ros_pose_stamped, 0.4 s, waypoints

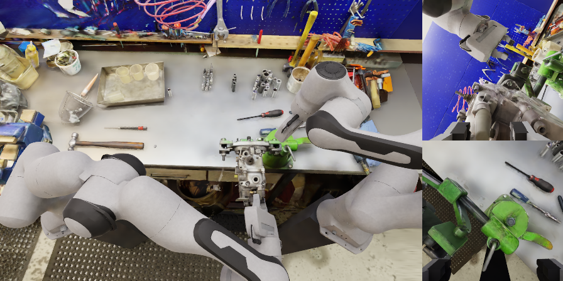R 226 -285 320, 0 3 -100, 71 -70 -2, 78. L -20 -161 306, 100 5 3, 5 -45 -89, 35. Camera -218 -17 1077, 45 1 -89, 3 -100 1
right_pose: {position: {x: 0.2256, y: -0.2848, z: 0.3203}, orientation: {x: -0.922, y: -0.387, z: -0.007, w: 0.016}}
right_gripper: {position: 0.0776}
left_pose: {position: {x: -0.0198, y: -0.1608, z: 0.3056}, orientation: {x: -0.603, y: 0.349, z: -0.601, w: 0.392}}
left_gripper: {position: 0.0346}

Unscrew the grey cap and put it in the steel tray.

right_gripper: {position: 0.0777}
left_pose: {position: {x: -0.0167, y: -0.1595, z: 0.3107}, orientation: {x: -0.596, y: 0.354, z: -0.599, w: 0.400}}
left_gripper: {position: 0.0341}
